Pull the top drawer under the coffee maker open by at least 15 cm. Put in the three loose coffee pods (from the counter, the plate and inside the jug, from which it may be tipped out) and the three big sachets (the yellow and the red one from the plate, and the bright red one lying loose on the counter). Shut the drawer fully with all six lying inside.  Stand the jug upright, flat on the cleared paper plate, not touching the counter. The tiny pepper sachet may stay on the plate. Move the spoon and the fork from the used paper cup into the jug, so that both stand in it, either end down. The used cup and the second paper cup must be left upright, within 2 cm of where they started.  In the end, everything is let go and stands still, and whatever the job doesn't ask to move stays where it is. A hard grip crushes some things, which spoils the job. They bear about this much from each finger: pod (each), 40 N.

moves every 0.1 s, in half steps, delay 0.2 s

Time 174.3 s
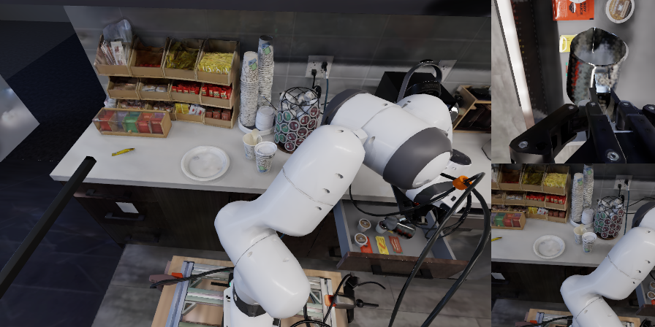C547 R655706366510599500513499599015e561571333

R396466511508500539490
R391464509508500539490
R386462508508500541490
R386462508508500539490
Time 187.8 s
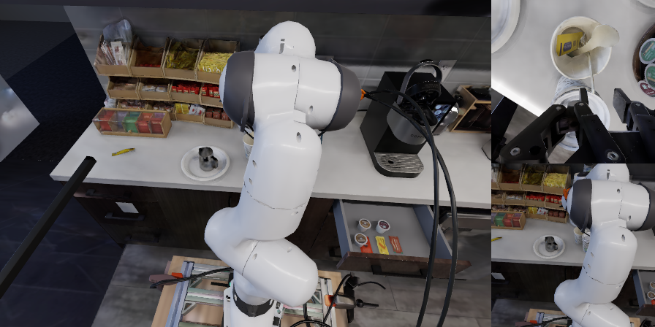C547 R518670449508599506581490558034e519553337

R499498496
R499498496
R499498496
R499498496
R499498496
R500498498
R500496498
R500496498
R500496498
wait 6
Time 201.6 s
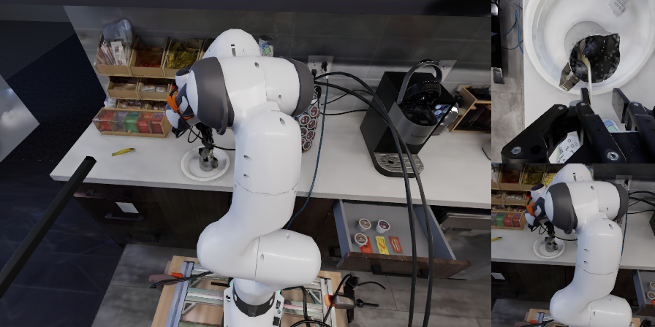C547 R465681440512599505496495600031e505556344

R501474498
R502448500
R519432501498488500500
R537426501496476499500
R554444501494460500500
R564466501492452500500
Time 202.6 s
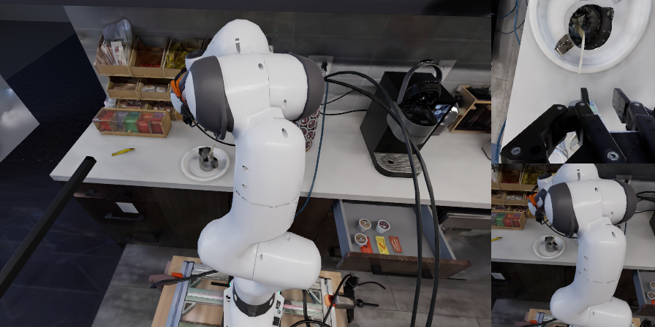C547 R474668443509599507473496596036e507552338

R572500499493440504500
R576498500493440504500
R572498501493440504505
R568498500493442504505
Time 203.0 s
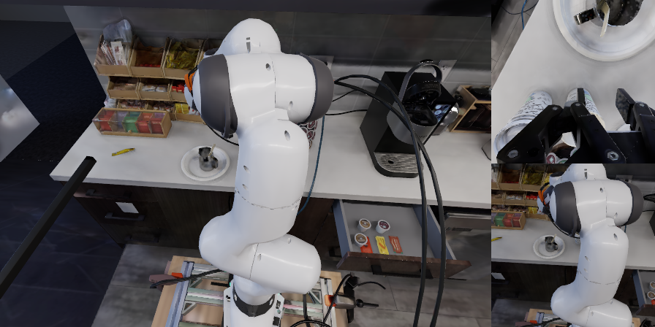C547 R485668445505600504448499585040e510552337

R564496501493442504506
R558496500493444506500
R541494500495456503500
R533498500495460503500
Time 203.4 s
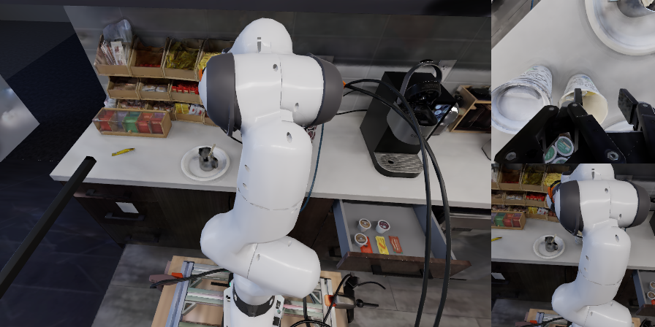C547 R496668446503600503426500568046e513552336

R525502500495462503500
R520506499493464504500
R516512500493474504500
R511518501493484504500
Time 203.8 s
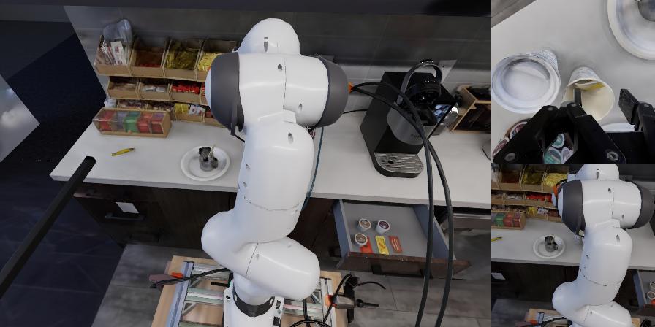C547 R502668446501600503415500553047e514552336

R504522501495490503500
R503524503495494503500
R503526505496494501500
R503524505496496501500
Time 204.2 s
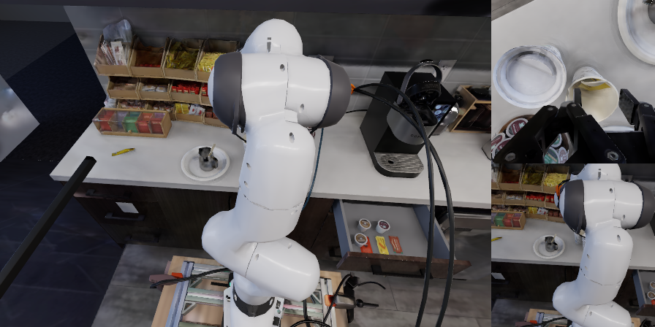C547 R504669446501600501412500547047e515552337

R504518507
R506514509
R506510509
R507510511
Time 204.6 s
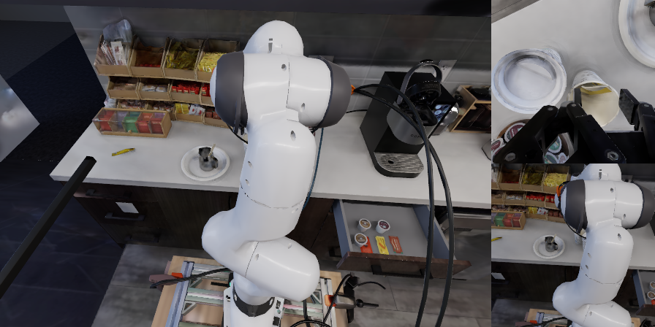C547 R504671445500600500412500547047e516553338

R505510511
R504508509
R504506507
R501504504
hold
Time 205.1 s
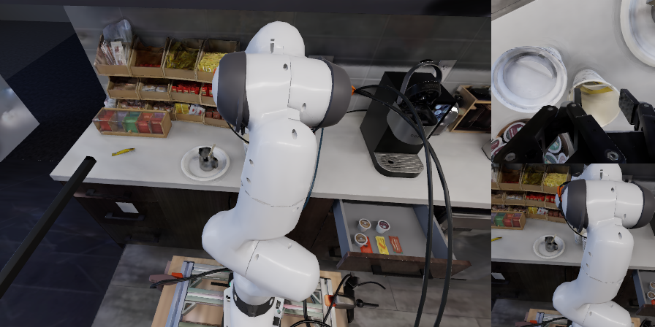C547 R504672446500600500411500546047e517553339

hold
hold
R500498498
R501498498
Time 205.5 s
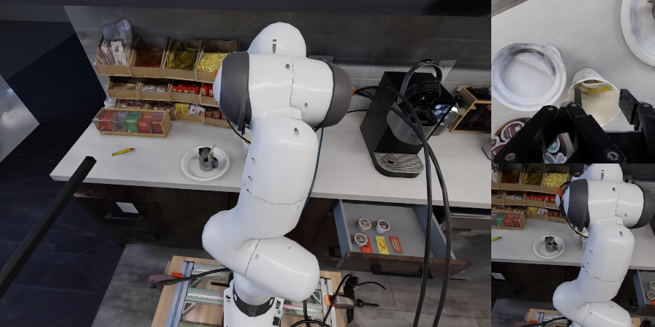C547 R505673447500600500411500545047e517554340

R501498498
R501498496
R501498496
R501498496
R501498496
R501498496
R501498496
R501498498
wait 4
R500502498504500493500
R498506499507502488500
R493514496513504476500
R484520494518506467500
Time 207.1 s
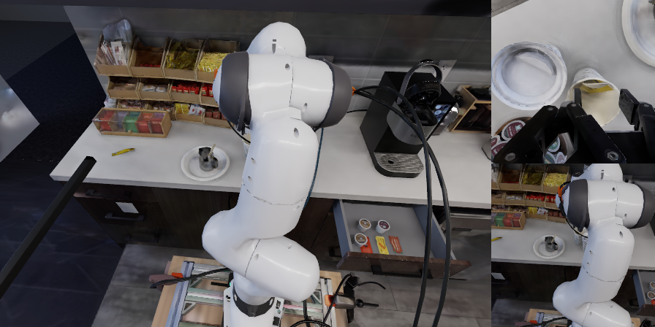C547 R505672447501600500410501545047e517554340

R480526493523508461500
R480528493525508461500
R486530495520506474500
R493532498515504486500
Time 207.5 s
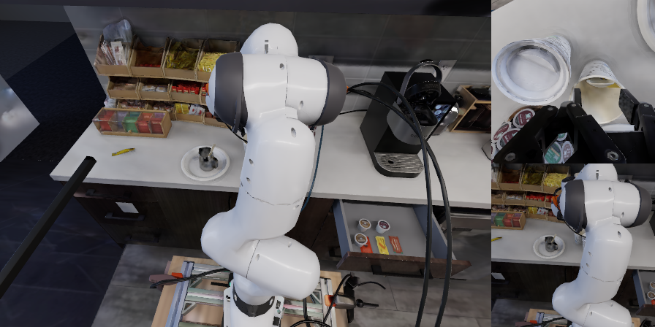C547 R505674447519598506412514546047e515554340

R500532500511504495500
R500532502508502500500
R495530503507502502500
R488532503505500505500
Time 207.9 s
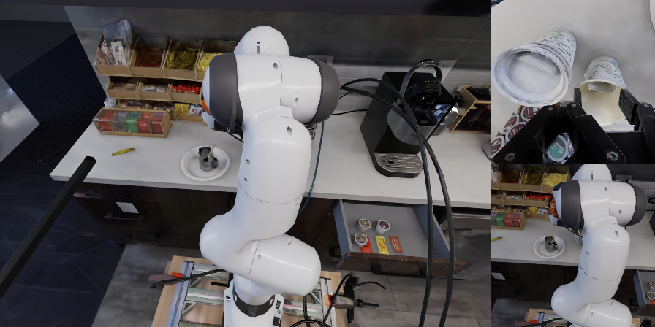C547 R505677446529595511415521548047e513554340

R487534505505500505500
R487536505505500505500
R487534505
R484530504
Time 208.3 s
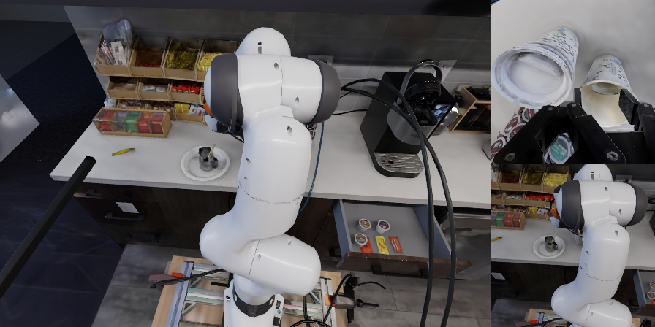C547 R506679446530595512415520549047e513554341

R484526504
R483522504
R483520504
R484518502
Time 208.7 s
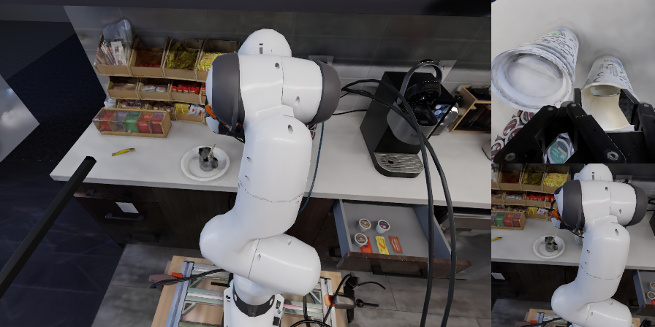C547 R507681446529595512415520549047e514555342

R490512500
R496506501
hold
R502498501500500500460
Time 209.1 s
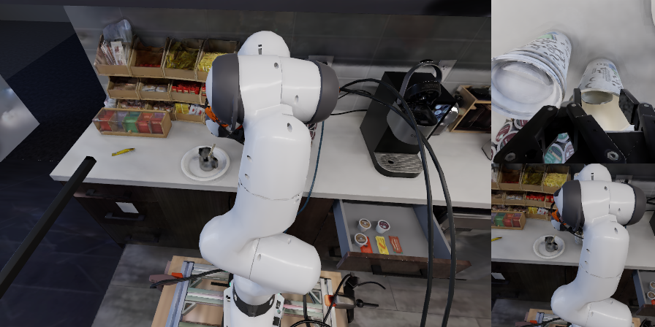C547 R504683447528595514415518549047e513555343

R502498500500500498460
R502498500500500498460
R500498500500500500465
R500498500498500500466
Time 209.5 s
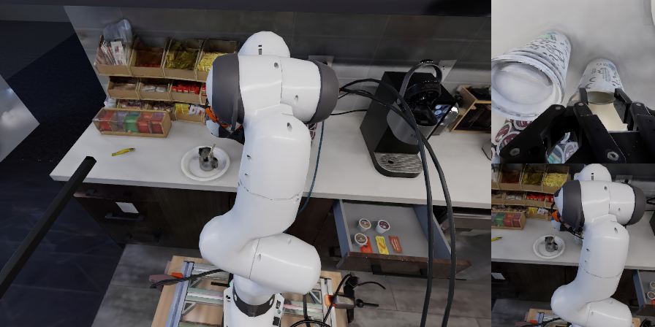C547 R504683447528595514415518549034e513555343

R500498500498500500467
R500498500498500500466
hold
hold
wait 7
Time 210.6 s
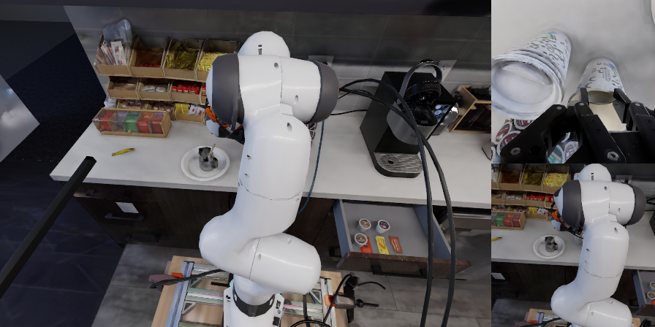C547 R505683447528595514415518550034e513555343

hold
hold
hold
R500478500
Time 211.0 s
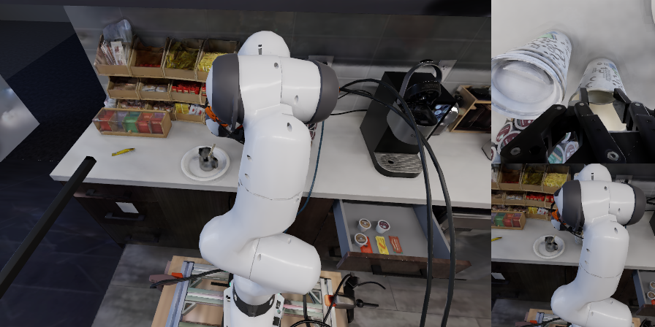C547 R505683447528595513415518549034e513555343

R500454502
R503422503497496503490
R507398502495490503490
R509378504489482507490
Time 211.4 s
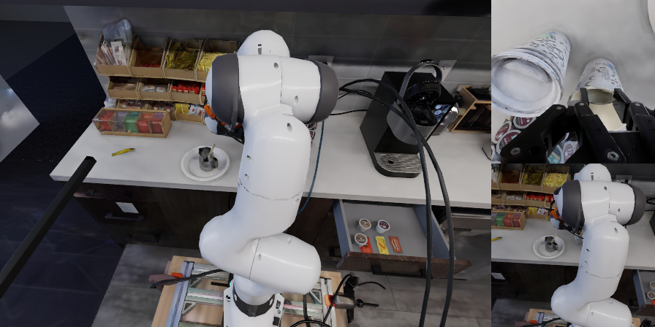C547 R504682447527595512415518549034e513555343

R511370503486476510490
R511362503484472512490
R511358503483470515490
R484366502484474512490
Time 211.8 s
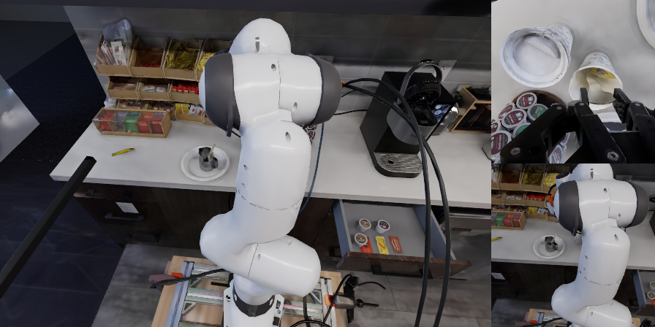C547 R503667448522597509411516542034e512552337

R459374500488478509490
R432412500490480509490
R417444498490482509490
R413470499488482509490
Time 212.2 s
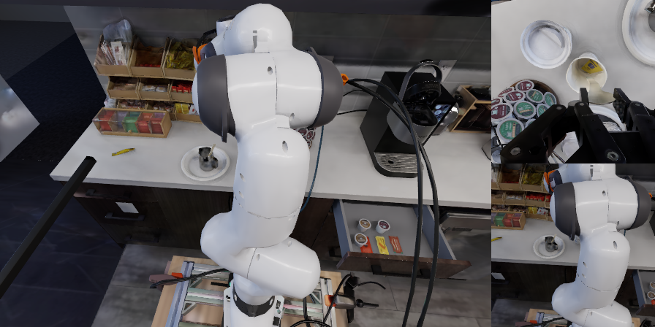C547 R500645449513599502404512526034e510550332

R437488503489488507490
R436496508491488506490
R433498511491488506490
R420496510490488509490
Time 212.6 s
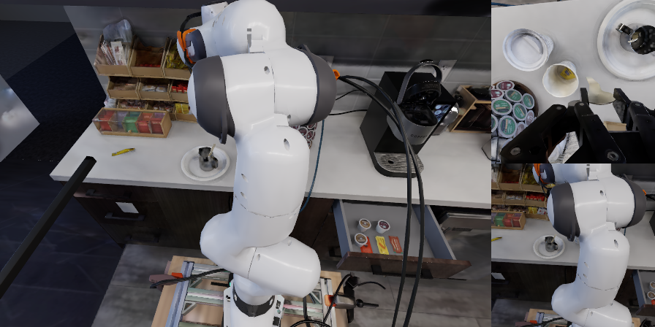C547 R486638446509600498402509515034e509550333

R435496512491490506490
R433500513491490506490
R429506513489488507490
R420510512488486509490
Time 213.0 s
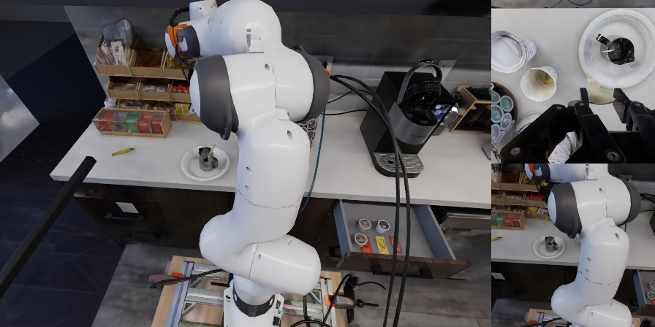C547 R475637446506600493400506507034e508552337

R435512514491490506490
R450528516493492506490
R467540516495496503490
R477546516495496503490
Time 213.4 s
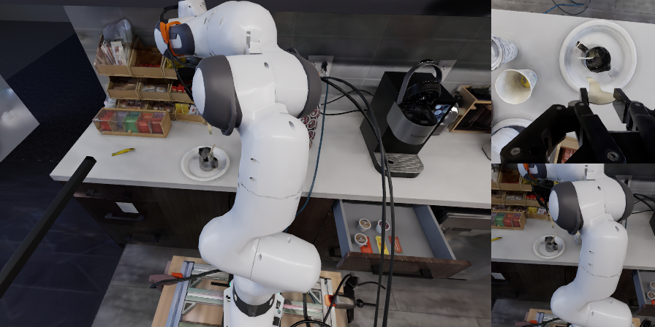C547 R463638445502599488400502499034e508555343

R481544515
R483538516498498500490
R488528519
R495524520
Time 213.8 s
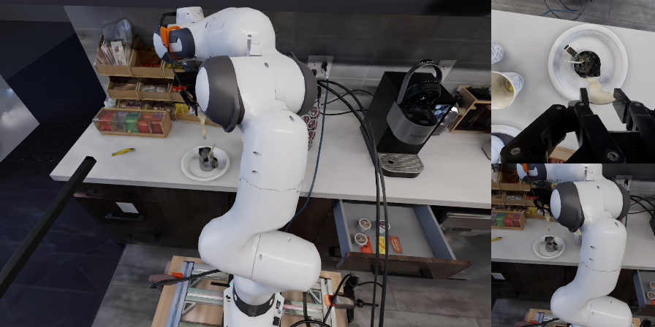C547 R458644445500599483400499496034e508558347

R501524520
R505526519505502497490
R507526521507502496490
R507530521507502496490
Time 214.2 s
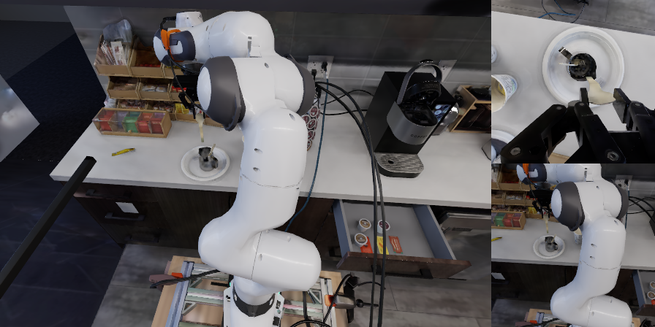C547 R456647444499598481400498495034e508560349

R507526519507502496490
R509522518509502494490
R510518516509502494490
R510514516509502494490
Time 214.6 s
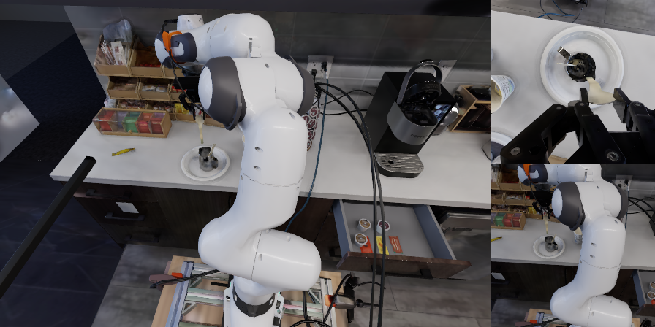C547 R456649445498598481400497495034e508560350

R512514516509502494490
R512514516509502494490
R511514512507502494490
R508510508505504495490
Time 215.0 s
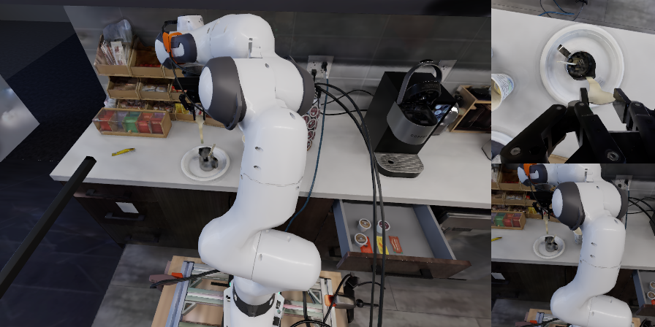C547 R456649445498598482400497494034e508560351

R507506504503504497490
R505502503
hold
R501496498
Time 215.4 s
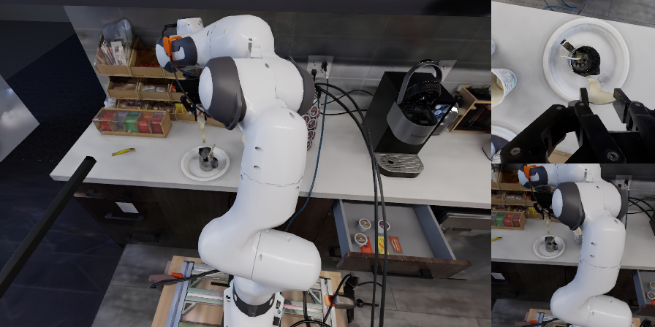C547 R457651447499599484400499494034e508560351

R500496498
R500496498
R501496498
R501496498
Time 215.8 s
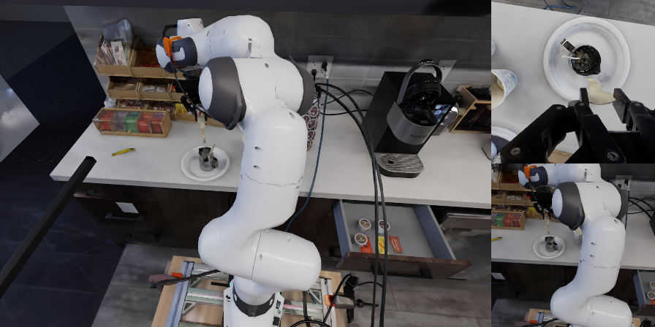C547 R457651447500599484400499495034e508560351

R501496498
hold
hold
hold
hold
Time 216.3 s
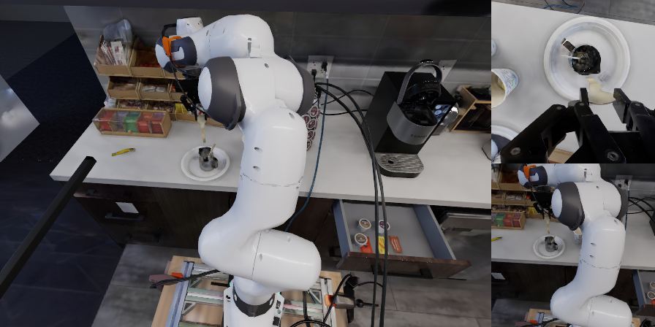C547 R457651447500599485400499496034e508560350

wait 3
R500514498491500498490
R499526496484500494490
R499552494484500494490
R494572500486500495490
R493586504489500499490
R495594503492500500490
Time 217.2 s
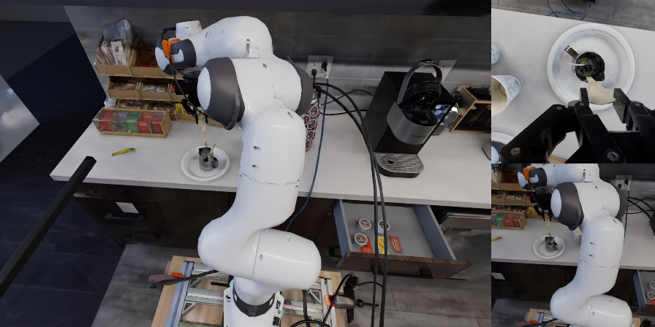C547 R458654445503598481400502495034e508561352

R494570508
R494566508
R493558506
R493556506
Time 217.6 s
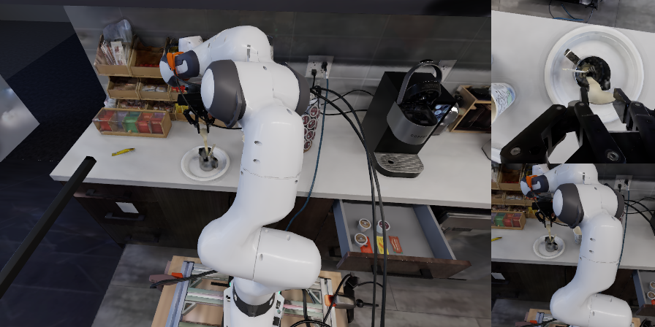C547 R458666444504597477400503495034e508565356

R493546504
R493542506
R493538506
R491534506
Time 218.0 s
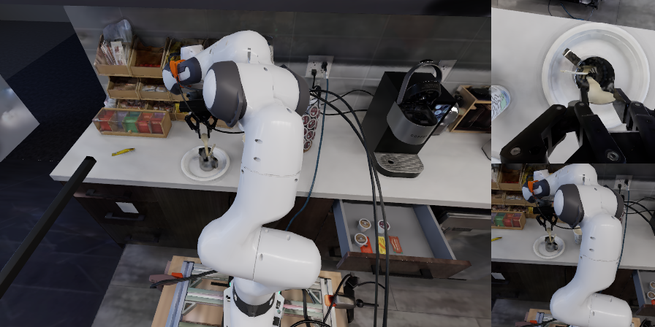C547 R458672443504597477400502495034e508567358

R491534506
R491528506
R494528508
R494528508
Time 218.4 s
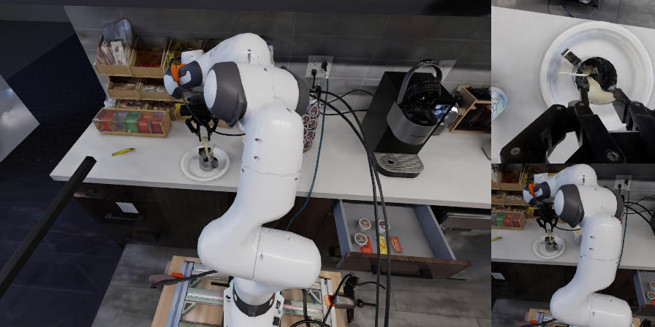C547 R458676443504597477400502495034e509567359

R494528508
R492524508
R491520506
R492516508
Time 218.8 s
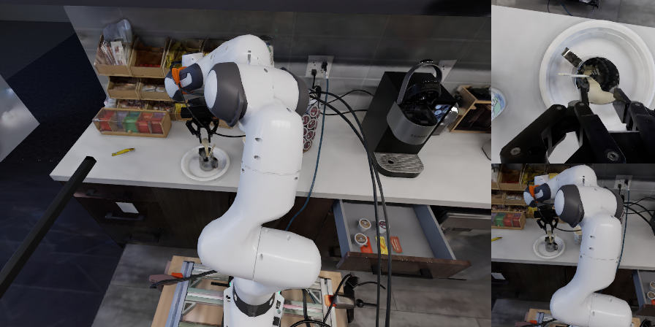C547 R458678443504597477400502495034e509568360

R492512508
R492512508
R492512508502500501518
R494510508500500502518
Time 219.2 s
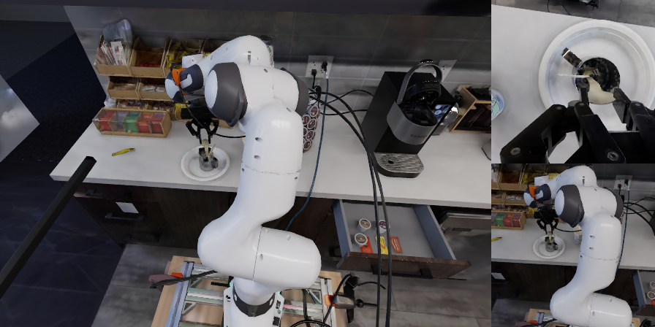C547 R458679443504597477400502495034e509568360

R495508505500500502518
R497504503500500500511
R497498505
R497496503
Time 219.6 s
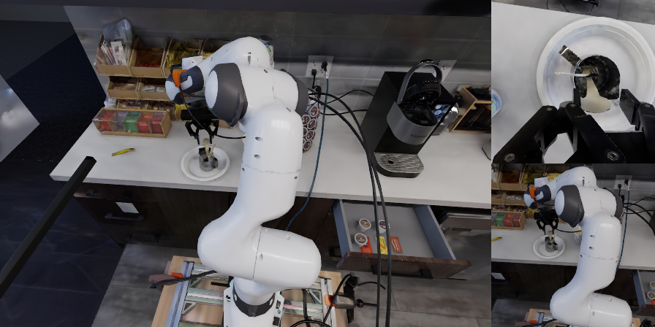C547 R458681443503597477400502495050e509569361

R497494503
R497496503
hold
hold
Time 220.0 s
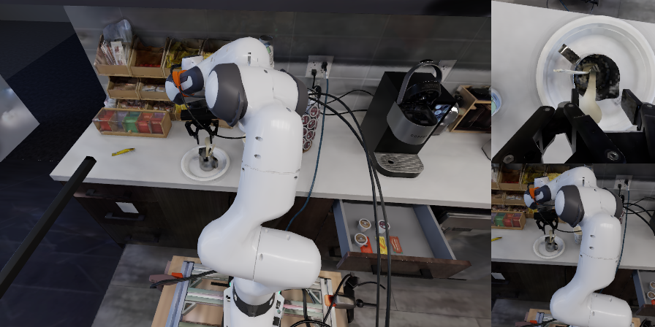C547 R457681444504597478400502495051e509569361

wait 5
R501498498
R501498498
hold
hold
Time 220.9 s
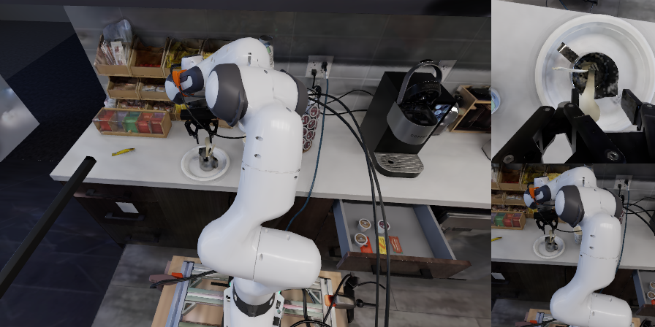C547 R457681444503597478400502495051e509570361

hold
hold
R502472500
R502446500
R530424480502502501500
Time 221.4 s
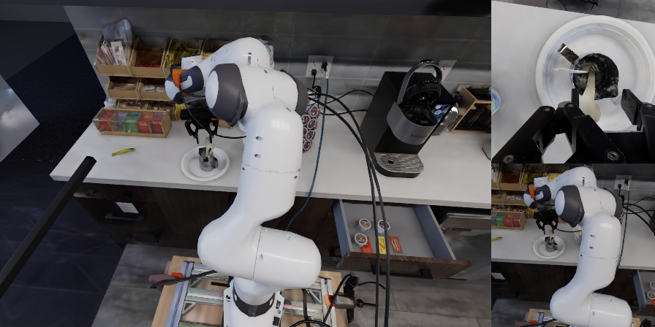C547 R457680444504597477400502495051e509569361

R562412460504502501500
R586436441507502502500
R599466426507500502500
R600496420507498502500
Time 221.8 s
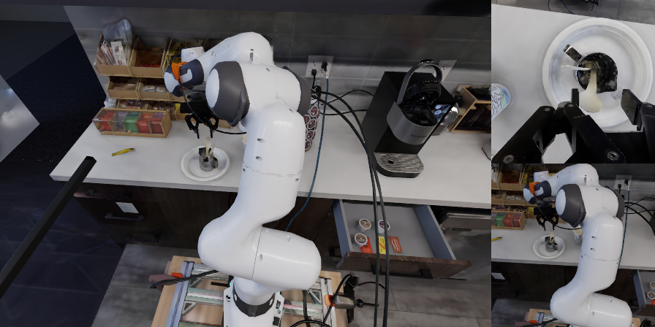C547 R459673445504598478400503496051e509567359

R575512430507498502500
R574518432507498502494
R574518432509498504494
R582516430511498503495
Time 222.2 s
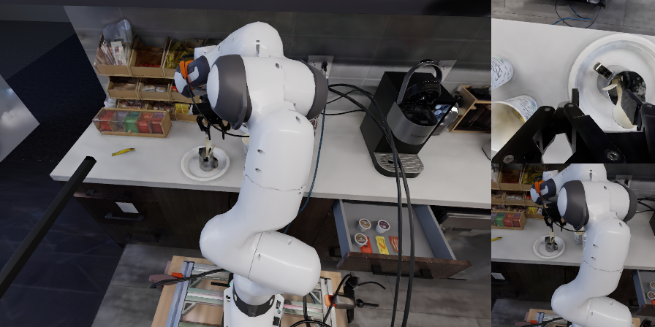C547 R473670437504598479400504498051e513558347

R571510439511498503500
R577510438511498503500
R579510437511498503500
R589514435513498503500
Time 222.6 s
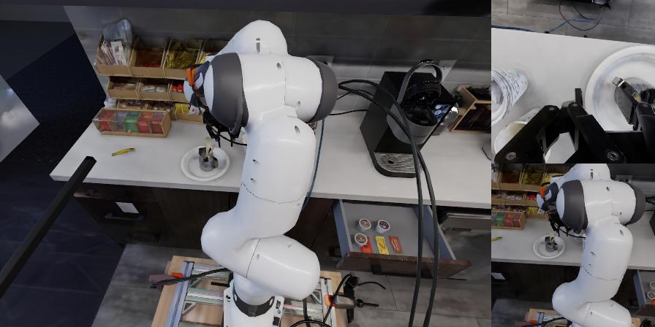C547 R482673430504598481400503498045e513554340

R577510444511498501500
R580510441513498501495
R580510441513498501495
R589512437513498503500
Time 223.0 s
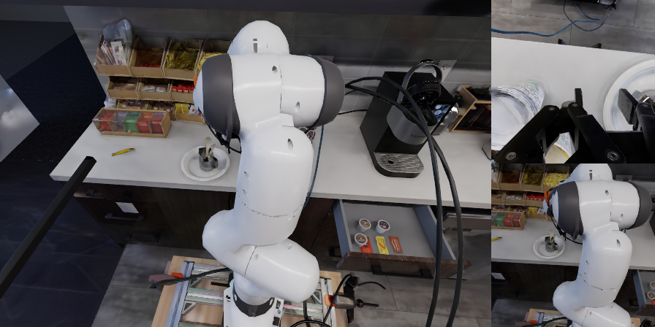C547 R492675423503599483400503498044e511550332

R577510446513500501500
R581510445513500501500
R583510442515500501500
R590512439515500502500
